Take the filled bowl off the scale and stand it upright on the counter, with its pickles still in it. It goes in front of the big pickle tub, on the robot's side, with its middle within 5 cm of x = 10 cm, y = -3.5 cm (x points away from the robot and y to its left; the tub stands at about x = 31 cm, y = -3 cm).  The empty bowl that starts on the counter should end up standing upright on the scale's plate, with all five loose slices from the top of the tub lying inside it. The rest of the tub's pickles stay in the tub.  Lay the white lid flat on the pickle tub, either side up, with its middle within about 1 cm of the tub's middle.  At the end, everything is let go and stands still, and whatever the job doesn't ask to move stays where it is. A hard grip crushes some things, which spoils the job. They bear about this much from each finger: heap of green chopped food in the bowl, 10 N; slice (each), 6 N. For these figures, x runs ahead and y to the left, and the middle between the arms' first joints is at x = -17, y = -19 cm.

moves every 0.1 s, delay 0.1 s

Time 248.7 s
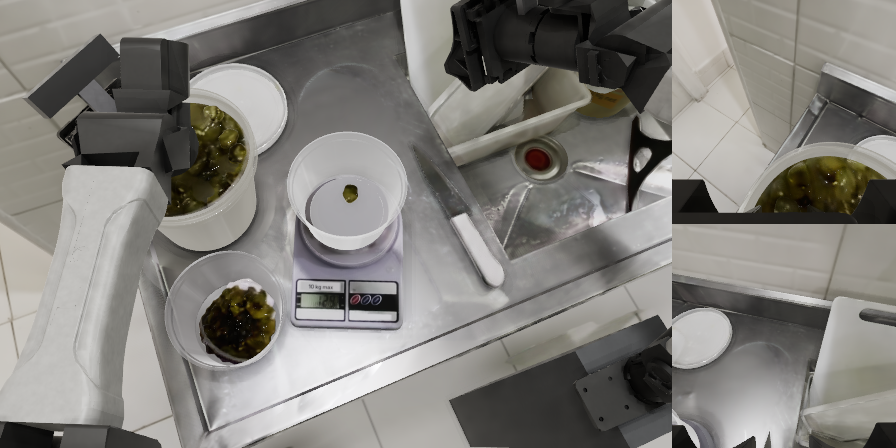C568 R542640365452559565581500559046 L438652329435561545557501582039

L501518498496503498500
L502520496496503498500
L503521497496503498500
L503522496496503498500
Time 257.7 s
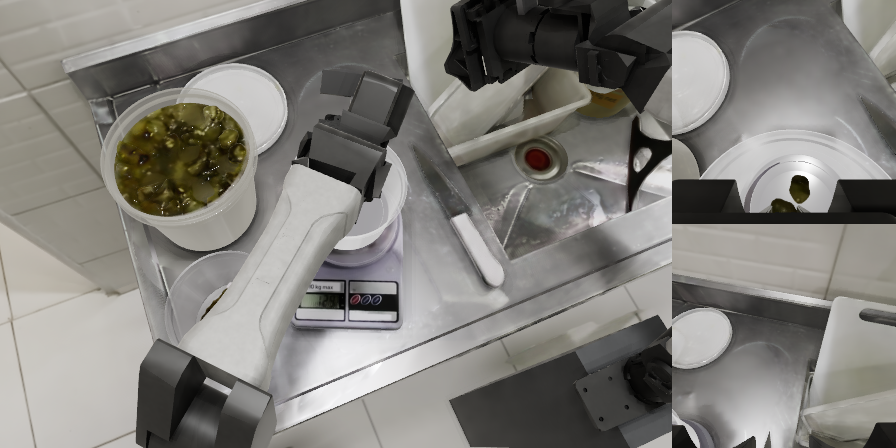C568 R542640365452559565581500559046 L503672332496582558599510493020

L493511503497499500500
L493511502497499501500
L493511502497499501500
L492512502496499501500
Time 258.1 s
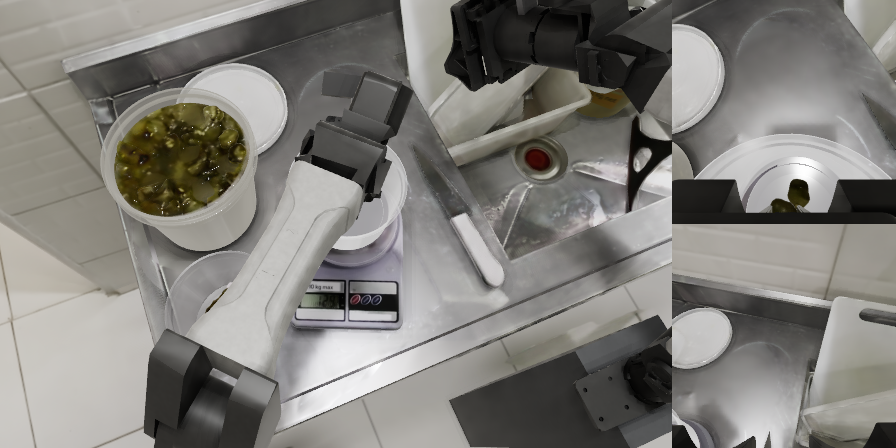C568 R542640365452559565581500559046 L504675333496583556599510493020

L492511502496499500500
L492507501497498500500
L492504501
L493502501499499500521
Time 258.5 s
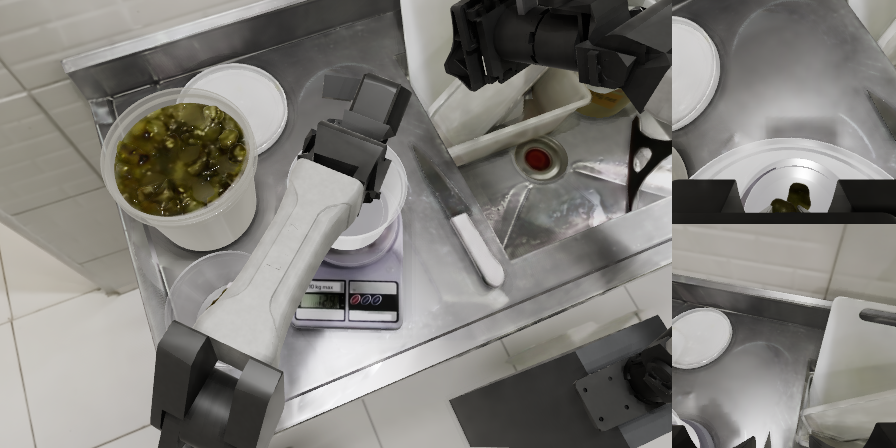C568 R542640365452559565581500559046 L504678333495584554599510493020

L493502501499499500521
L493502500499499500509
L493502500
L493502500
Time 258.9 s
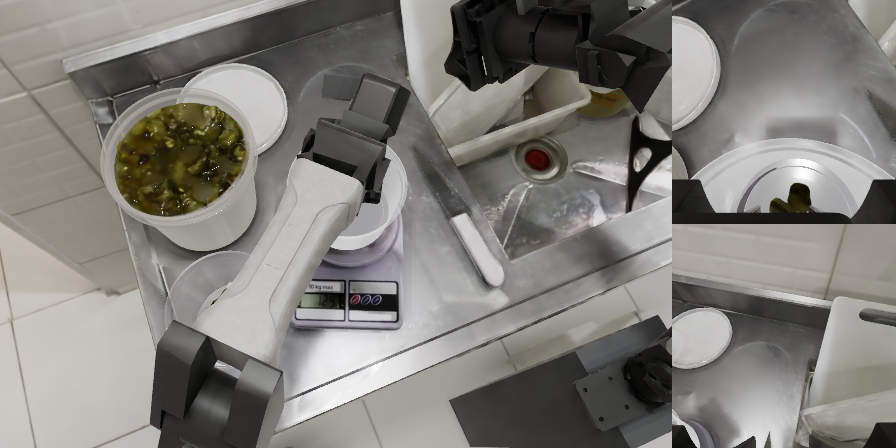C568 R542640365452559565581500559046 L503678334495584554599510493041

L495502500
L498502499
L500502498
L500502498
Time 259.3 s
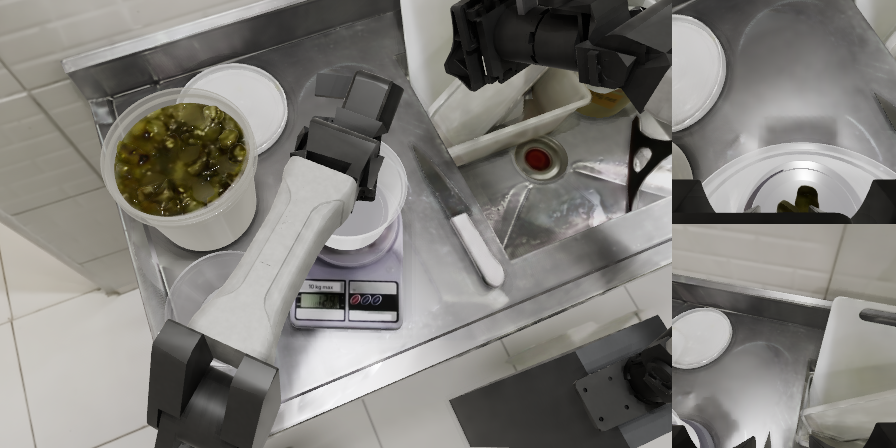C568 R542640365452559565581500559046 L502678334495584554599510494041

L500502498
L500502498
L500502498
L500502498
L500502498
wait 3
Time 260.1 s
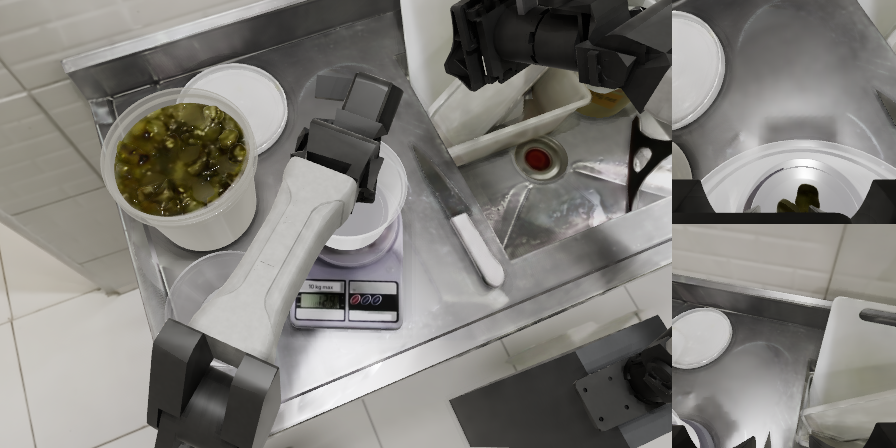C568 R542640365452559565581500559046 L502679334495585553599510494041

L500476497505500500500
L500452493510501500500
L498428492515501499500
L499428497517501499500
L500418498519501498500
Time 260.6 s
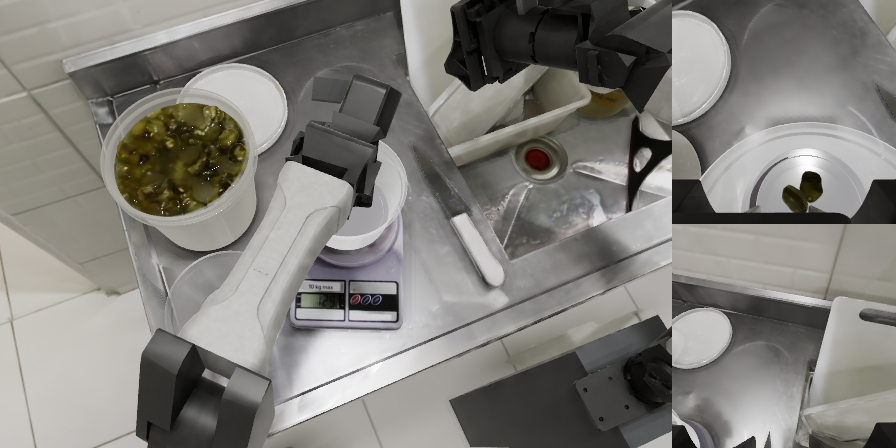C568 R542640365452559565581500559046 L500673331495583555599510494041

L483429503517504497500
L467438508515507495500
L458451511512509494500
L452461514509509494500
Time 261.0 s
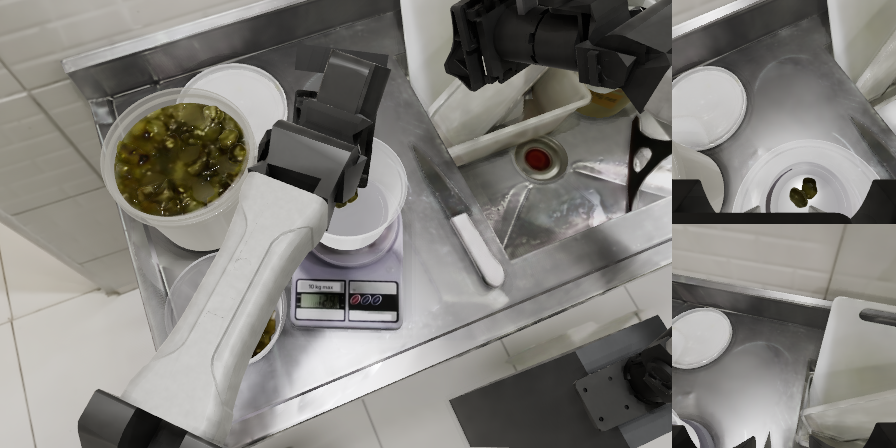C568 R542640365452559565581500559046 L497655334502573568599507490041

L457469513508511494500
L477476507506511495500
L480478505506512494500
L476476508507512493500
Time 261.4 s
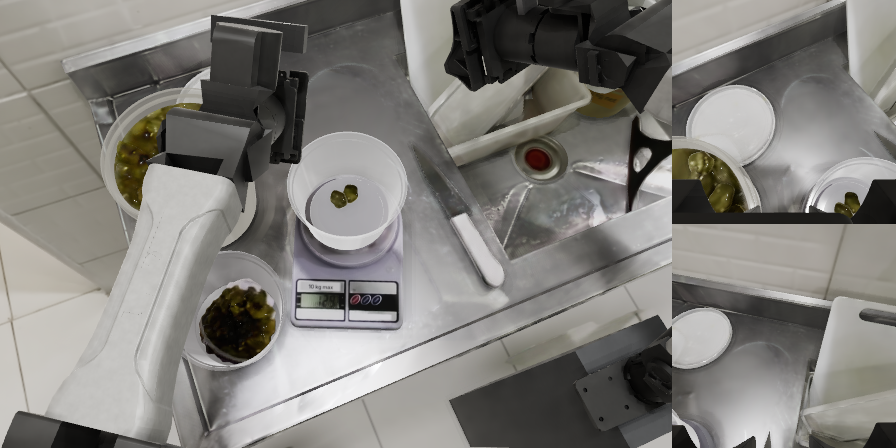C568 R542640365452559565581500559046 L481651340509570571599502486041

L470475511508513492500
L474475508508509494500
L475476510509509494500
L479478511509510494500
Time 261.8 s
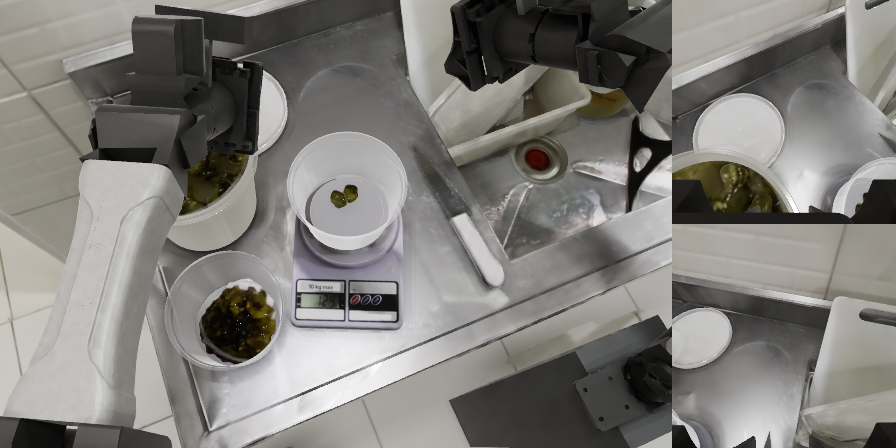C568 R542640365452559565581500559046 L471650343519567572598495479041

L481480511508511494500
L479482512507509495500
L484483512507507497500
L490491511505507498500
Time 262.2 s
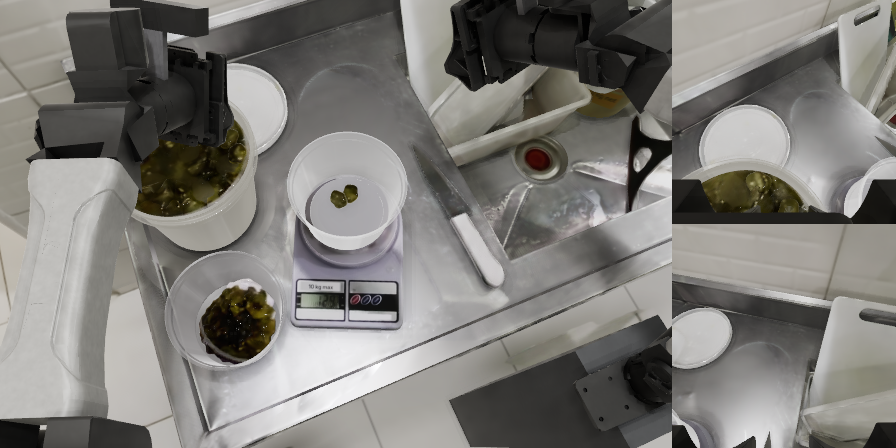C568 R542640365452559565581500559046 L463647346528562573595491471041

L494497509504506498500
L493499509503505498500
L492499509503503499500
L491498509503502499500
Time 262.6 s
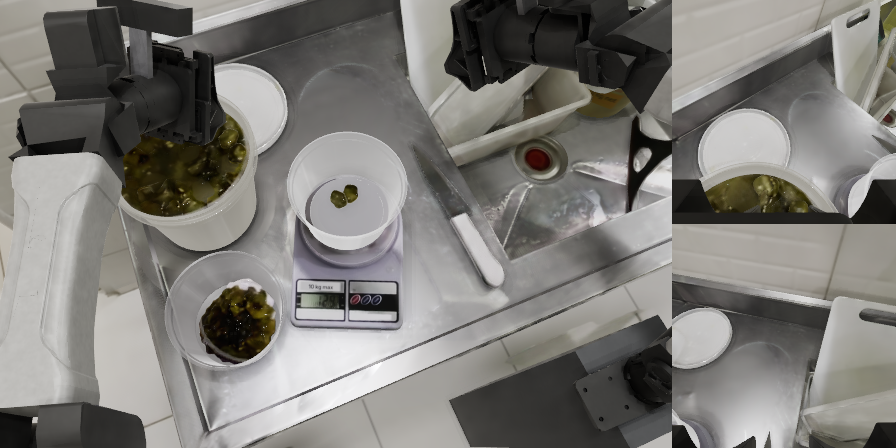C568 R542640365452559565581500559046 L462649347534561572593488466041

L492497510504502500500
L491496510504502500500
L492496509504502500500
L493495508503501500500
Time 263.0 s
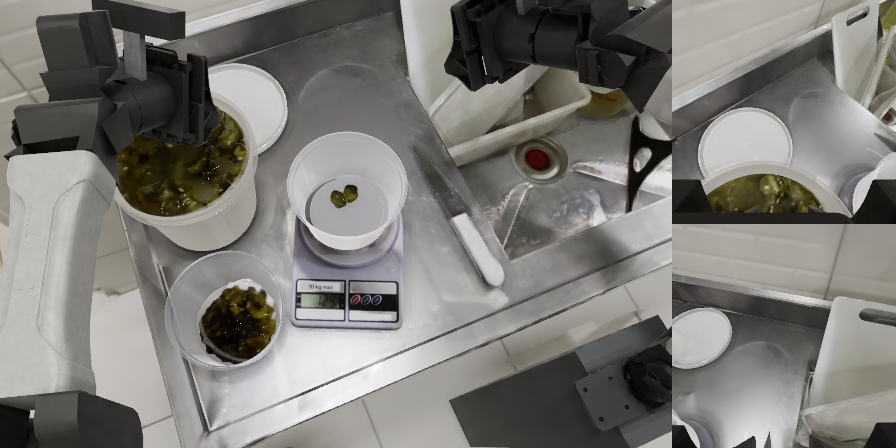C568 R542640365452559565581500559046 L460651348536560571593487464041

L495493508503501500500
L496491508504500500500
L496491507504500500500
L496491506503500501500
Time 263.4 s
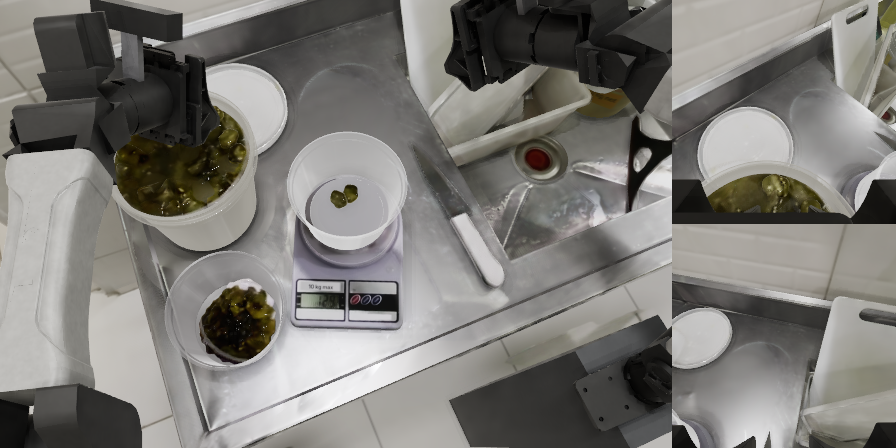C568 R542640365452559565581500559046 L459651349537560571592487464041

L496492505
L498494504
hold
L499503499
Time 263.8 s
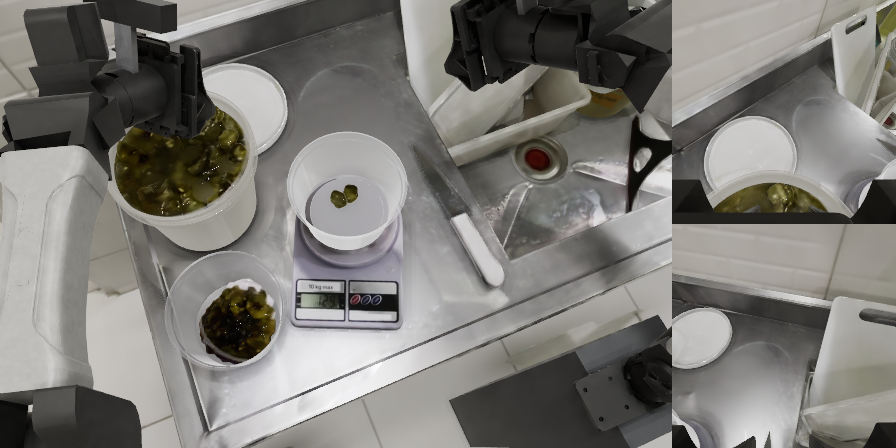C568 R542640365452559565581500559046 L459648351536557573592489463041

L500504499
L500502499
hold
hold
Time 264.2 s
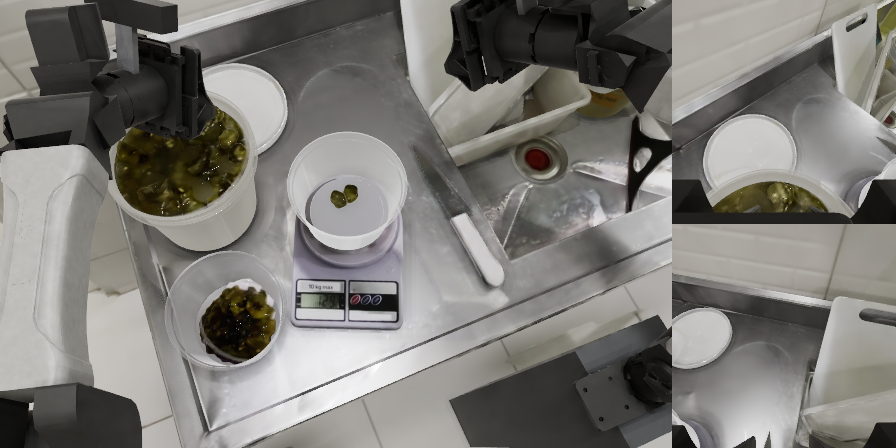C568 R542640365452559565581500559046 L459649350536558573592488463041

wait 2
L502506506498500501500
L504512510496500502500
L504512510496500502500
L503515508497500502500
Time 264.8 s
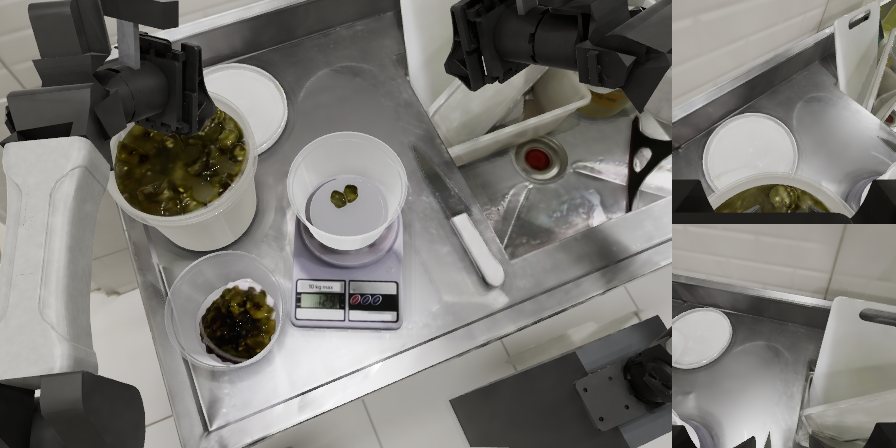C568 R542640365452559565581500559046 L458651352536560571592487464041

L505511507
L506508506499500502500
L506505505
L506505505
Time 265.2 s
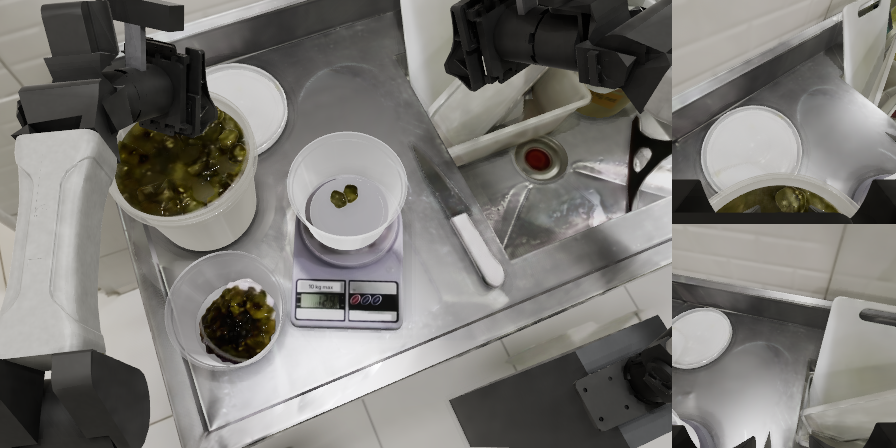C568 R542640365452559565581500559046 L458655353536563569592487464041

L507507503
L507509503
L507511503
L507513500
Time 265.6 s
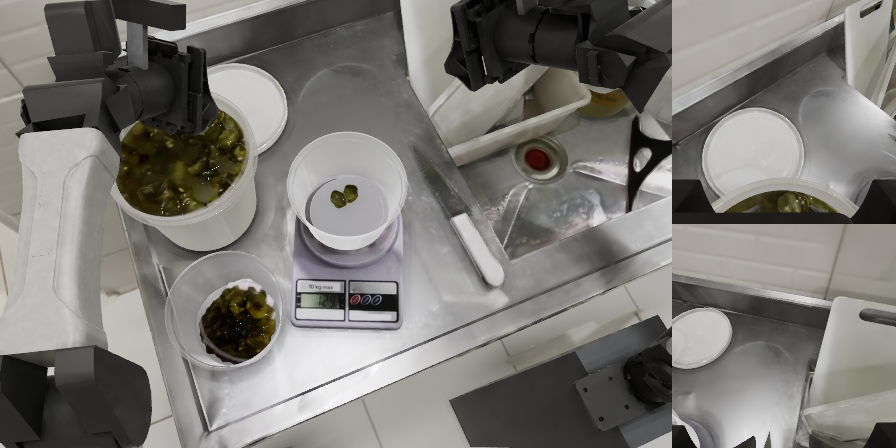C568 R542640365452559565581500559046 L458655355535562570593488464041

L507514498
L507513497
L507511498
L507511498
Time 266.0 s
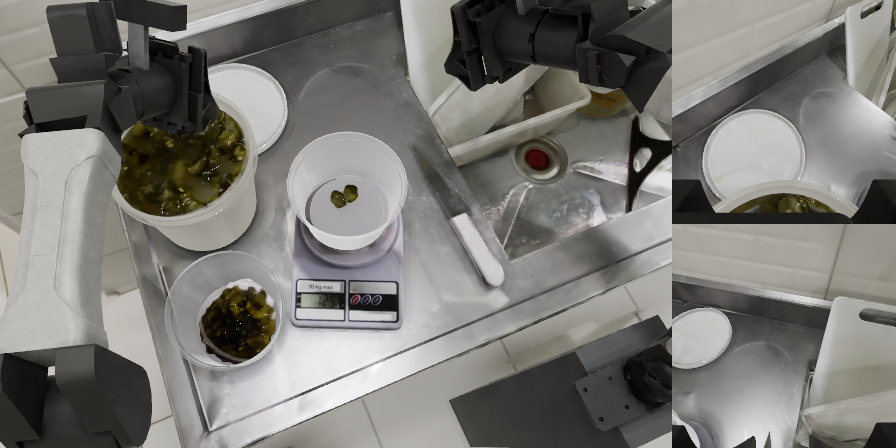C568 R542640365452559565581500559046 L458656355535562570593488464041

L507511498
L506509498
L504505499
L501502499
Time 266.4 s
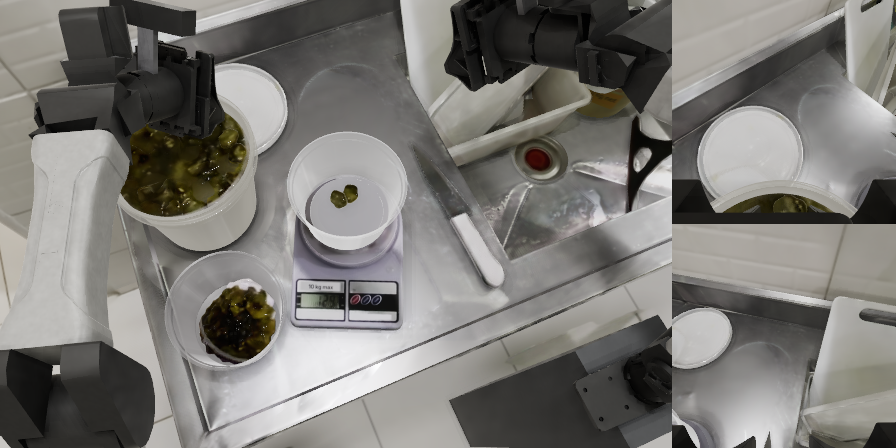C568 R542640365452559565581500559046 L459658355535563569593488464041

L501502498
L501501499
hold
hold
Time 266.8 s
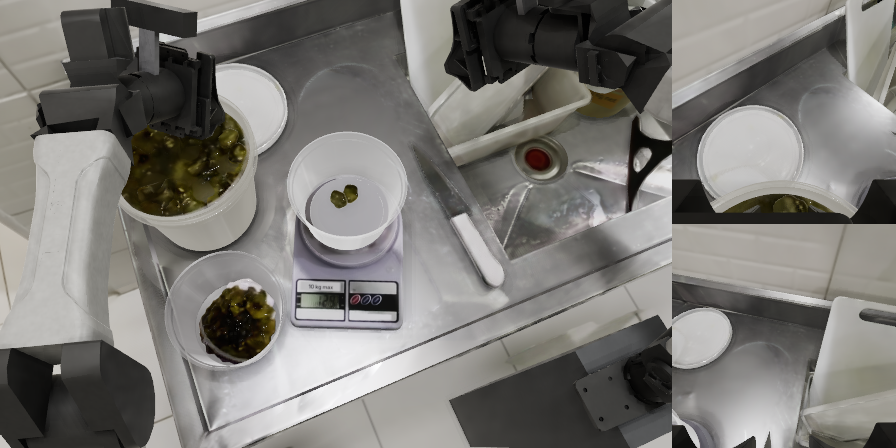C568 R542640365452559565581500559046 L459659355535563569593488464041

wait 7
L502500501
L503501504
L502501504
L502500504
L502500504500501500481
L502500504500501500481
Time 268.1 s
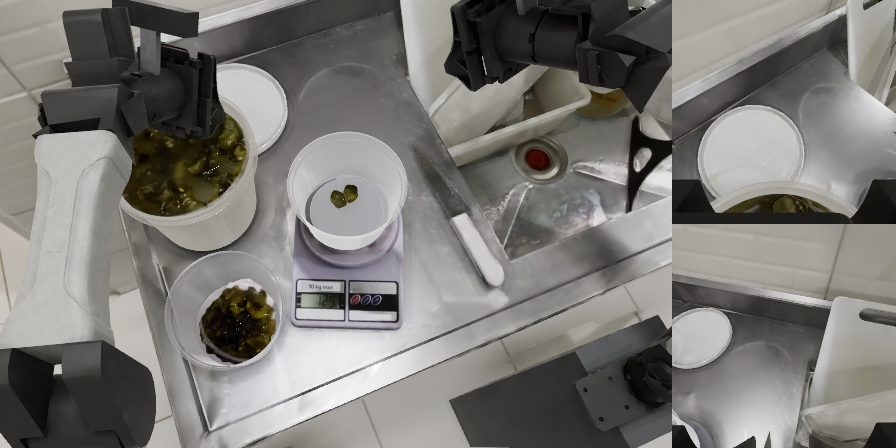C568 R542640365452559565581500559046 L459659355534564569593489464035

L503502503500501499493
L502502505
L502501504
L501501504
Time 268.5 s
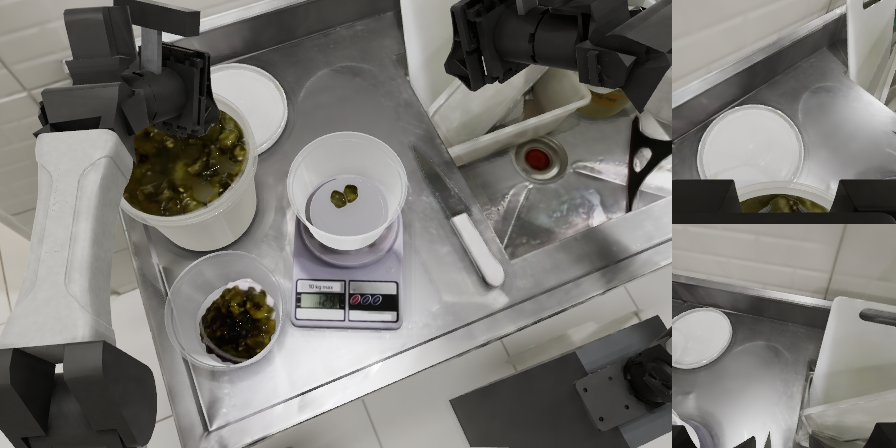C568 R542640365452559565581500559046 L460659355534564569593489464022

L501501502
L499490500504500498500
L498478498508499497500
L498469494510499496500
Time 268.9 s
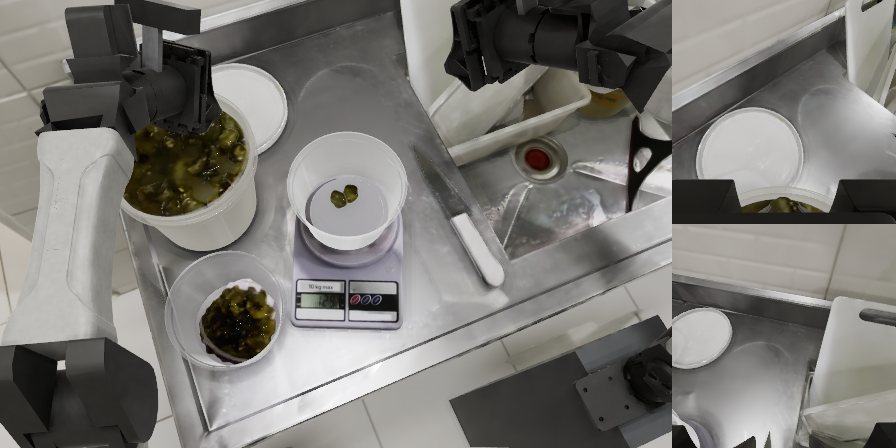C568 R542640365452559565581500559046 L460659356535562570592489464022

L497459489511498495500
L500452482510499496500
L503444476509499496500
L501447480508499498500
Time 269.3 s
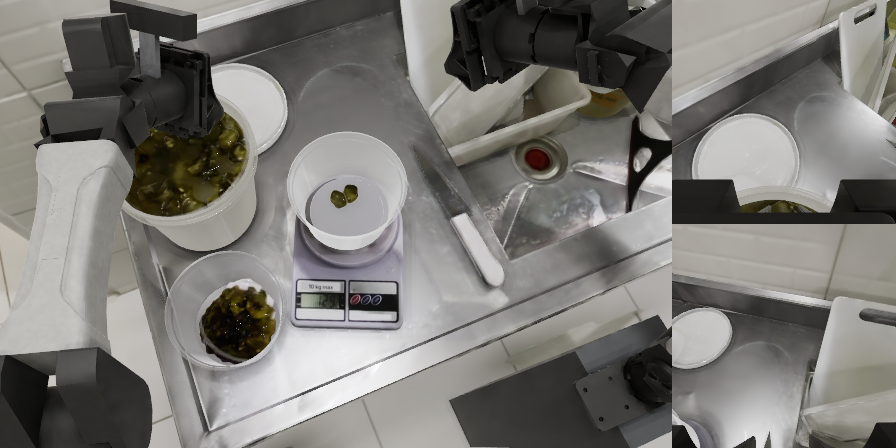C568 R542640365452559565581500559046 L461657355537558572592487463022

L498454486508498499500
L497466490506498500500
L496474491505499500500
L496475491505499500500
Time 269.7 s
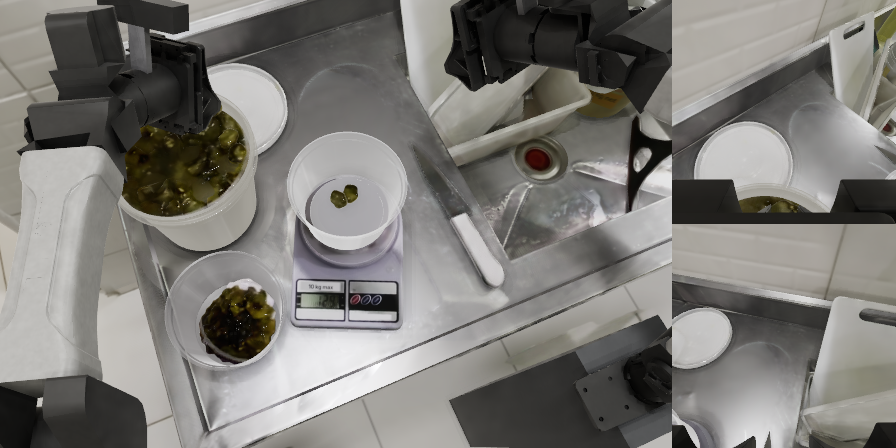C568 R542640365452559565581500559046 L462650353537555574592487463022

L496475491505499500500
L497475492505499500500
L497477495505499500500
L498484497503499500500
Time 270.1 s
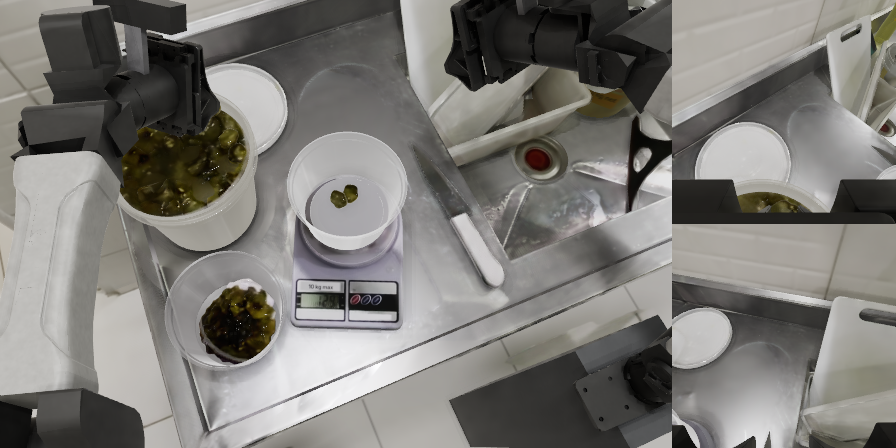C568 R542640365452559565581500559046 L462647351537554575592488463022

L499495499
L499503501
L498505502
L499505502
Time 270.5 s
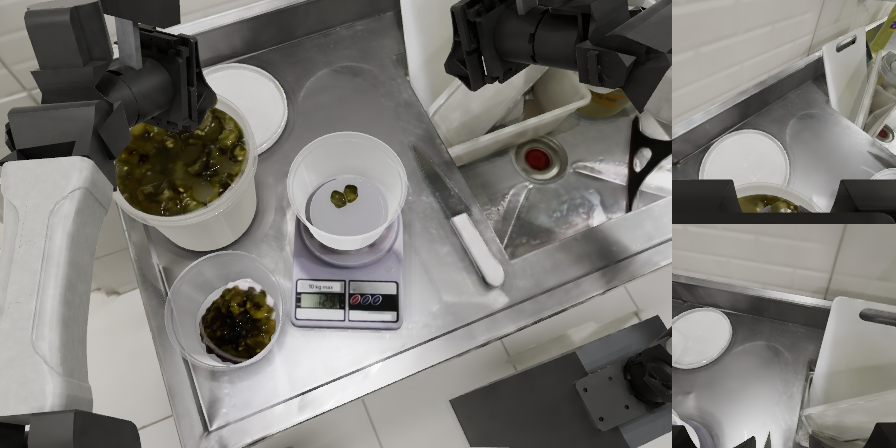C568 R542640365452559565581500559046 L462643351537552577592489463022

L499505501
L499505502
L499505501
L499504501
L499504501
L499504501
L499504501
L499504501
L499504501
L499504501
L499504501
L499503501
L499502501
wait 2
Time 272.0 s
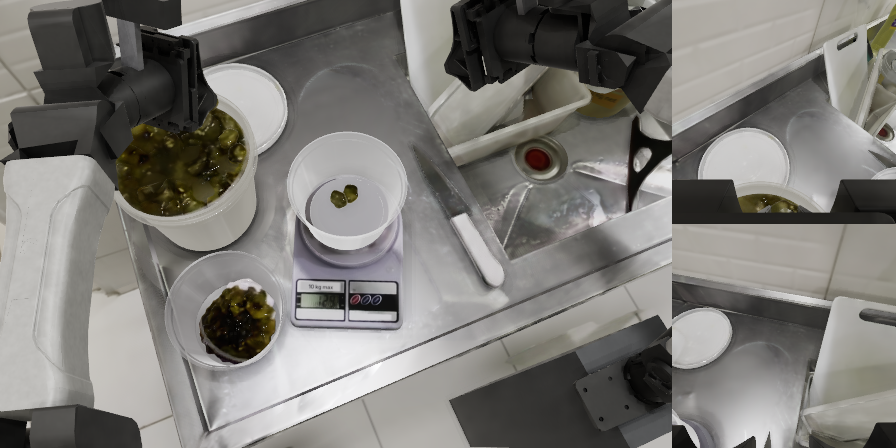C568 R542640365452559565581500559046 L462644351537552577592488463022

L499498500
L499498500
L513499494499501501500
L527500489497502502500
L537501484495503503500
L548500480494505504500
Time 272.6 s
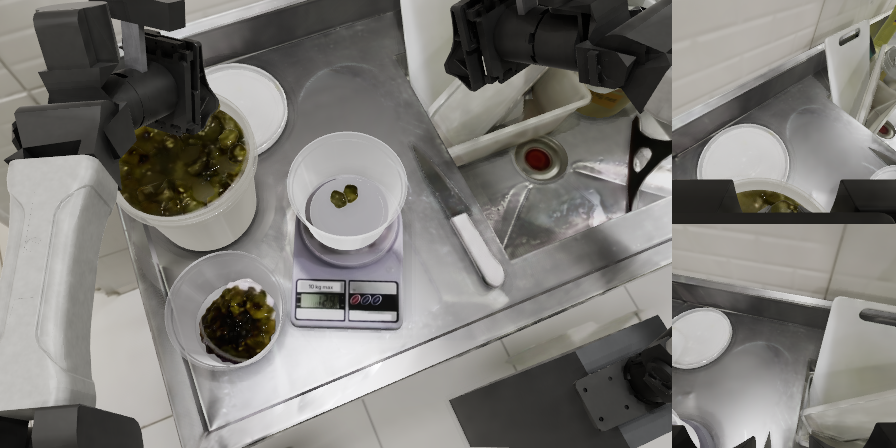C568 R542640365452559565581500559046 L464646349536555575592488464022

L550497478495505504500
L546493480497503504500
L542491480498502504500
L541491479498502504500
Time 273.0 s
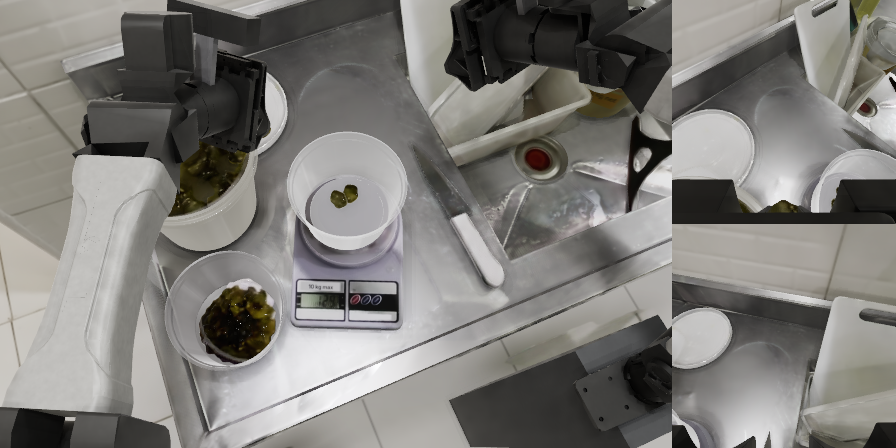C568 R542640365452559565581500559046 L480650343539564566590488459022

L541491478498502503500
L541490478498503503500
L541490479498503503500
L542490480498503503500
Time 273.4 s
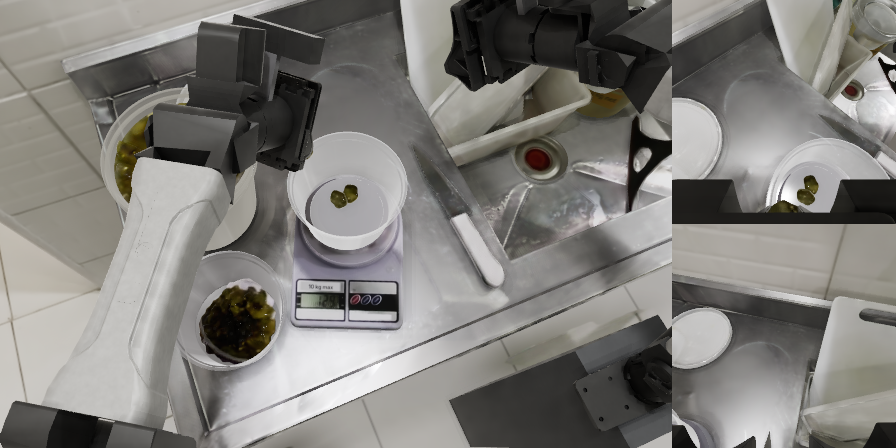C568 R542640365452559565581500559046 L493653336539571559589488456022

L540496486499502503500
L538508490497502503500
L533519492495501504500
L522532498493501505500
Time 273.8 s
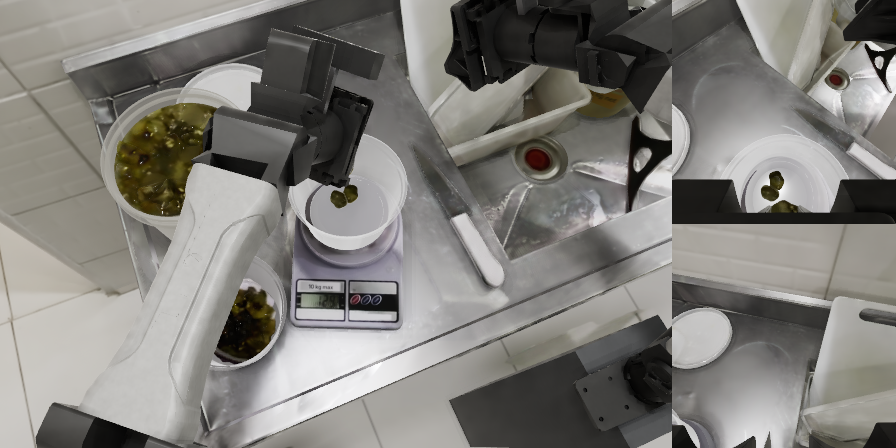C568 R542640365452559565581500559046 L505654331539574555588489453022

L514537502494500505500
L508535505495500504500
L506523504497500503500
L508518504499501502500
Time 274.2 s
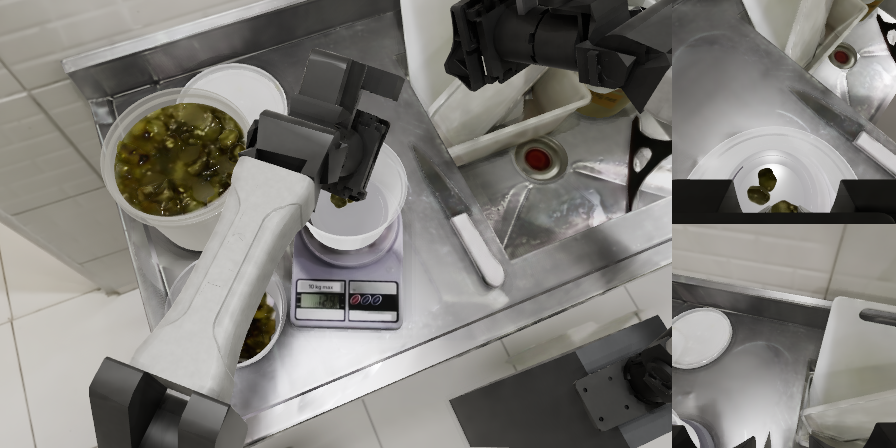C568 R542640365452559565581500559046 L508667331535581547588489454022

L509515504500502501500
L509513504500502501500
L509512503
L509511503500502501500
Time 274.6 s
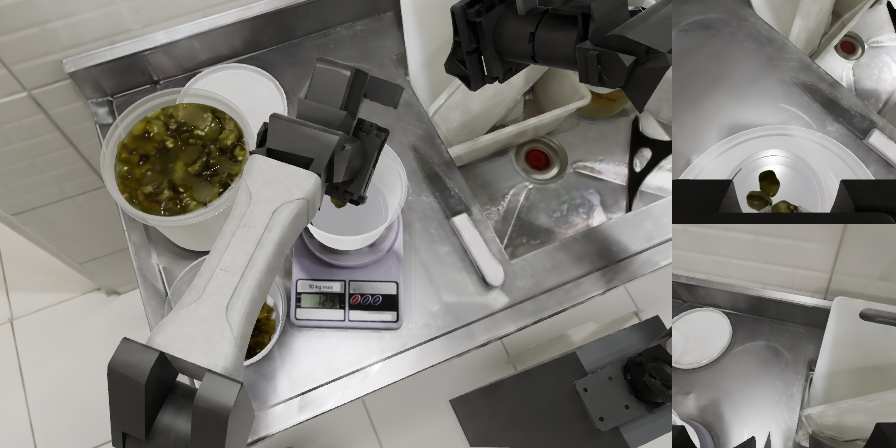C568 R542640365452559565581500559046 L508673331533583544588489455022

L510508503
L510506504501502501500
L510505504
L510505503
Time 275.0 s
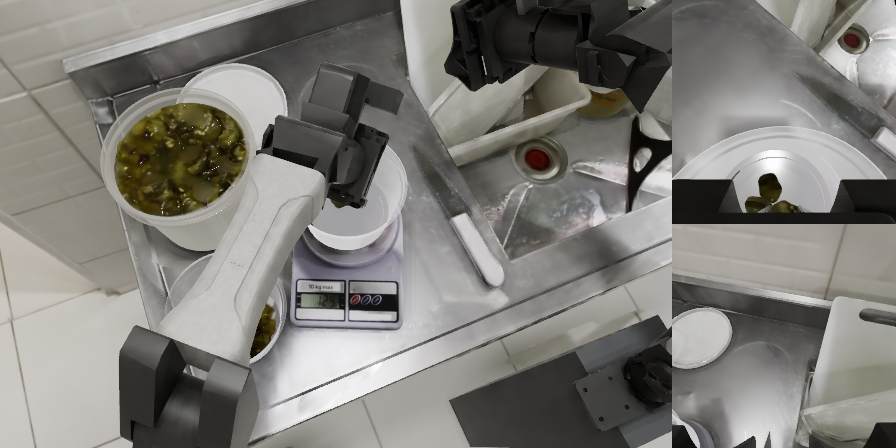C568 R542640365452559565581500559046 L508677332532585542589489455022

L509506502501502501500
L509504502
L509502502
L509499502502502500500
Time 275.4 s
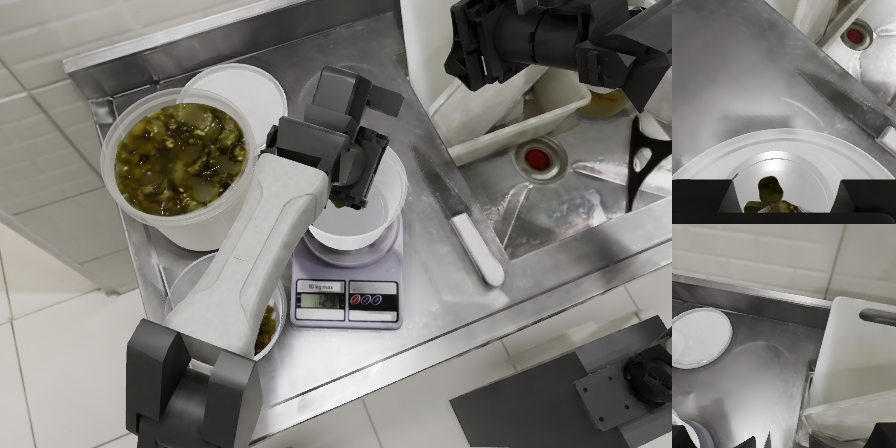C568 R542640365452559565581500559046 L508679332532585541589489455022

L510497502502503500515
L510496502502503500515
L509497501502502500505
L507499499
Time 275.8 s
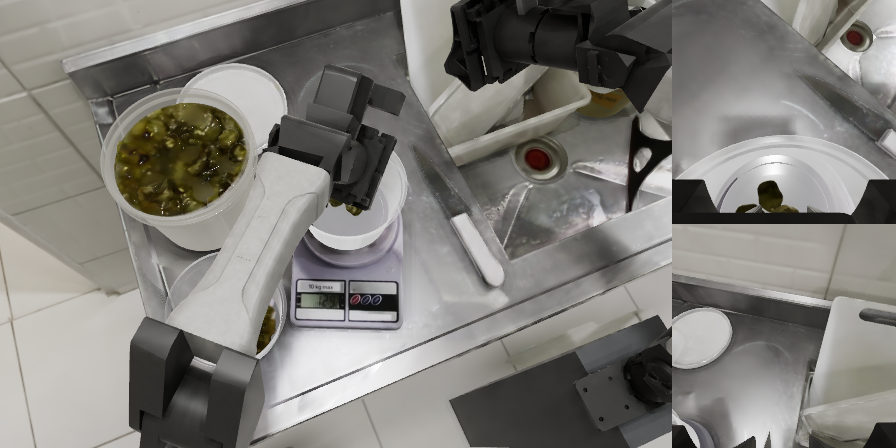C568 R542640365452559565581500559046 L509679332532585542588489455037

L504500499
hold
hold
hold
